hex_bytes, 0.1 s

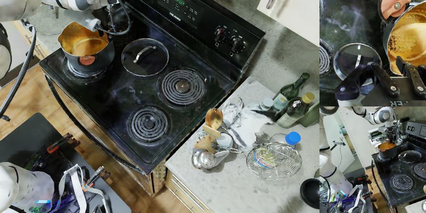R -216 746 697, 2 100 -1, -82 2 58, 45. Camera 936, 0 89 45, 100 -1 0

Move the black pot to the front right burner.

81981C7FE7F58087EC7EC
